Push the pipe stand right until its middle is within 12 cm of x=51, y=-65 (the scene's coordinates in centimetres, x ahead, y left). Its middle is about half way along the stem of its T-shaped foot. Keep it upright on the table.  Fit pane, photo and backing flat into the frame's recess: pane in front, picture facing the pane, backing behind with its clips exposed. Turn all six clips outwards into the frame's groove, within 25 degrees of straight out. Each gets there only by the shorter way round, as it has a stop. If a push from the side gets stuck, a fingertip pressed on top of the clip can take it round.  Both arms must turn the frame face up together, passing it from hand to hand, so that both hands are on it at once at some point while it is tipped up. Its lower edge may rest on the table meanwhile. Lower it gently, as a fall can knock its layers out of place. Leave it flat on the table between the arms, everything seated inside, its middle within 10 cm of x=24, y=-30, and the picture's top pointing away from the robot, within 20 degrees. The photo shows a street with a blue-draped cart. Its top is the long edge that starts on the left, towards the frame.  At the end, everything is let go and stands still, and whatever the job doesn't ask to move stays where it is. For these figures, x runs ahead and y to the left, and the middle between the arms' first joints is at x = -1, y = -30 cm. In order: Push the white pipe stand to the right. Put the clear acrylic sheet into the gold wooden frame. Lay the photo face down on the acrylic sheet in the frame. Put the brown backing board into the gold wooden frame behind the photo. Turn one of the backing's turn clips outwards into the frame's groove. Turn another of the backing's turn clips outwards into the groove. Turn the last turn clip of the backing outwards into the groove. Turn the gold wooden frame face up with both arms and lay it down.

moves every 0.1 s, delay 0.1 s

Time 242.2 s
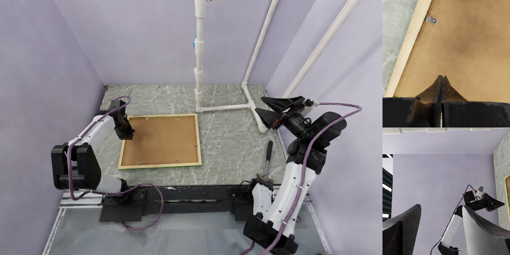C559 R562611342448503585501600498052 L426699353490595528585493552000

L527508459500511500500
L522505469501509499500
L518509470499509500500
L514514471497508500500
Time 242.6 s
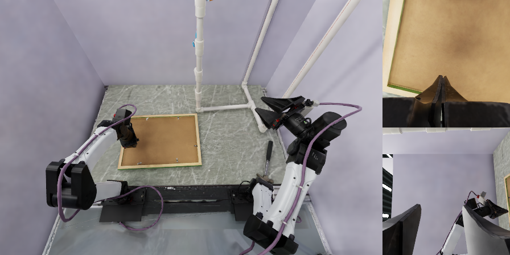C559 R562611342448503585501600498052 L433700342493595531590492543000

L515519469495509500500
L514516472496508500500
L511513478497507500500
L509510483498505500500
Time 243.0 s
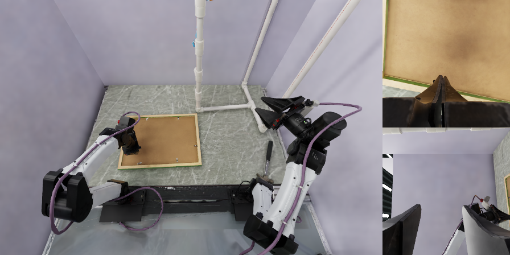C559 R562611342448503585501600498052 L436703334495595530593493537000

L506511486496504500500
L505511489495503501500
L504512489494503501500
L504514488493503501500
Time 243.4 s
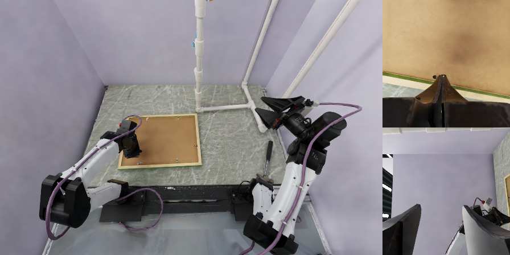C559 R562611342448503585501600498052 L437705331496596529594493534000

L503515487493503501500
L503516487492503501500
L503513489493503501500
L503510492495503501500
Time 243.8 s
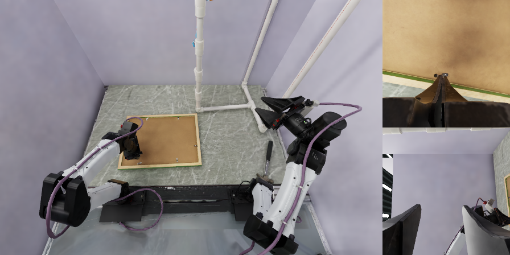C559 R562611342448503585501600498052 L437707329496597526594495534000

L503508493496502501500
L503507494496502500500
L503507494496502500500
L503507495497502501500
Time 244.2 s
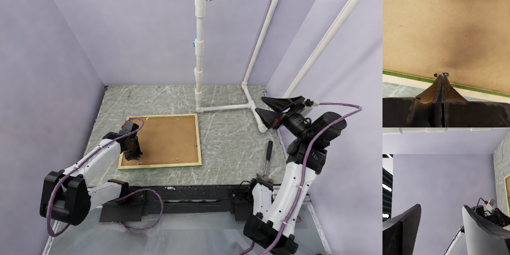C559 R562611342448503585501600498052 L438708328496597524594496533000

L503506495497502500500
L502504496
L500502499
hold
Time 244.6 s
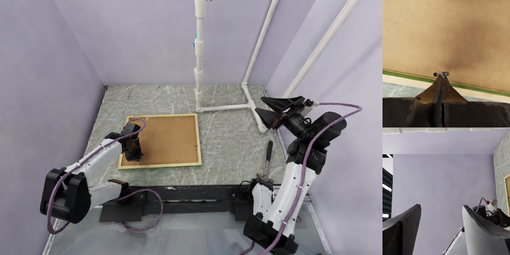C559 R562611342448503585501600498052 L438709327495597522595497532000

hold
hold
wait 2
L499510496494500502500
L497519491488500504500
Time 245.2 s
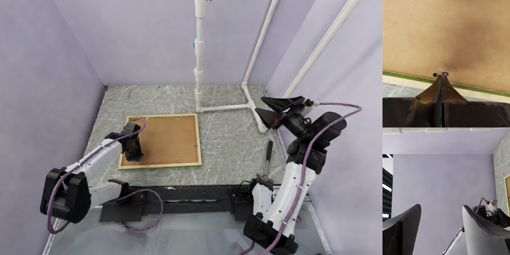C559 R562611342448503585501600498052 L438709327496597522595497532000

L497522489486500504500
L496518490488500504500
L496514488493500503500
L495514484494500502500
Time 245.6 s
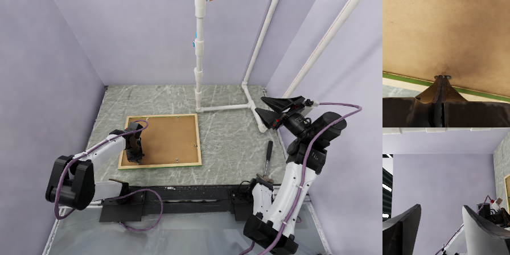C559 R562611342448503585501600498052 L438713325493599512595503532000

L495512482496491502500
L495513479494483502500
L497513478493476502500
L498513475492472502500
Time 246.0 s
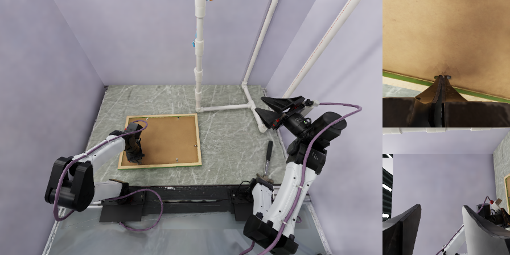C559 R562611342448503585501600498052 L438713325492599513593502537000

L498513475492469502500
L498513475492468502500
L498513476492467501500
L499513476492467501500
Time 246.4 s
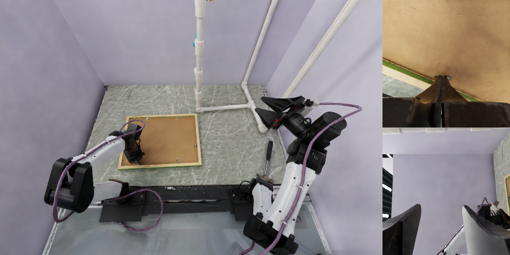C559 R562611342448503585501600498052 L438713325488599512580503560000

L500513476492466501500
L501513477493466501500
L501513477493466500500
L501514478493466500500
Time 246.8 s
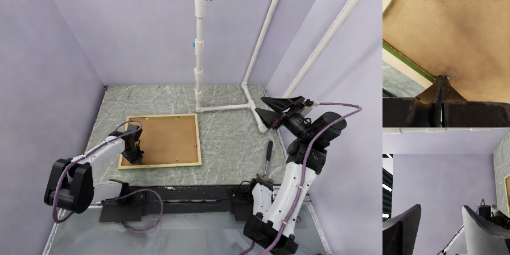C559 R562611342448503585501600498052 L437713324484598509560503580000

L501514479494466500500
L502513479494466500500
L502512481495465500500
L503512482495466500500
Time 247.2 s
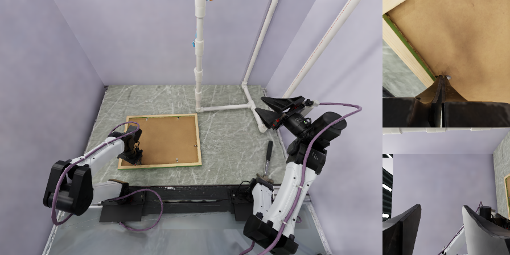C559 R562611342448503585501600498052 L437713323482598506535501594000

L503512483495466500500
L503512484496467500500
L501506491499475501500
L499499499502484502500
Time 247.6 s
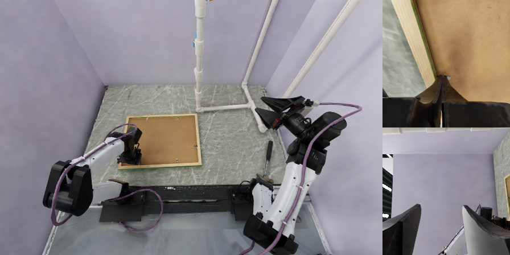C559 R562611342448503585501600498052 L437713322481598501506500600000

L501490505508491500500
L503482510514495497500
L503483509513497497500
L502487507510498498500
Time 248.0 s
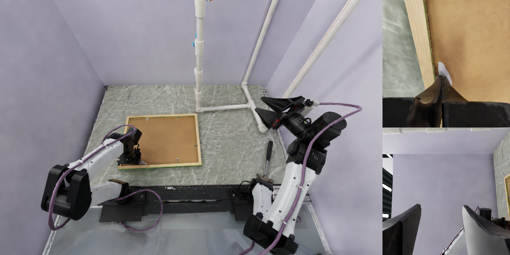C559 R562611342448503585501600498052 L438711324482598506496493600000

L500496500
L499501496
L499501495
L499501495
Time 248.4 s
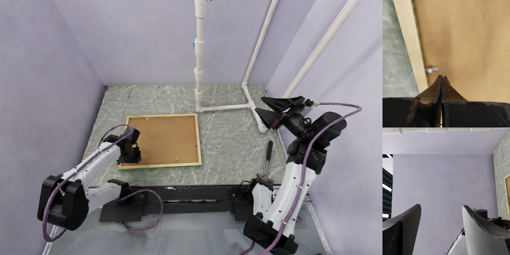C559 R562611342448503585501600498052 L439708326484598513495486599000

L499500496
L499500497
L498500497
L498500497
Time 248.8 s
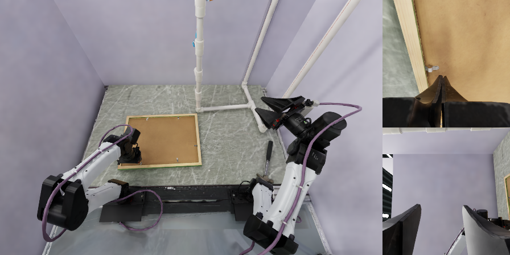C559 R562611342448503585501600498052 L439708326484598513495486599000

L498500497
L498500498
hold
hold
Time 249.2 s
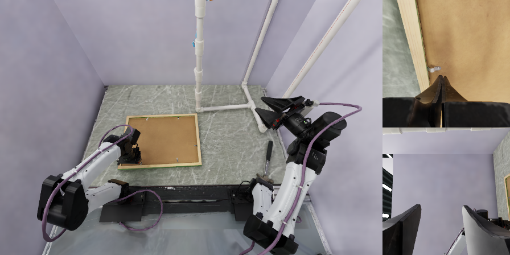C559 R562611342448503585501600498052 L439709325484598512495487599000

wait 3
L504494503502507500500
L509488506505515498500
L514485506505523498500
L517483507505528498500
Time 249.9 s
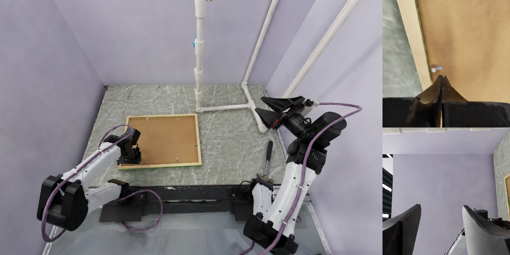C559 R562611342448503585501600498052 L439708325484598513500487599000

L520484507503530498500
L521484508502531498500
L521485508502532497500
L521487507501532498500
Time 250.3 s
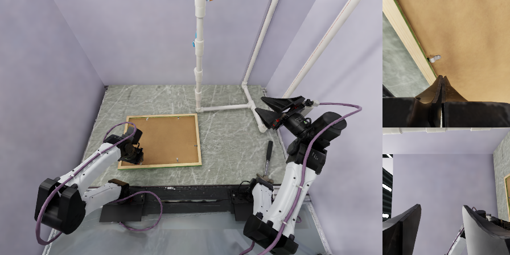C559 R562611342448503585501600498052 L443706325487598518526486596000

L521488506501533498500
L521488507501533498500
L521488507501533497500
L521488508502532497500
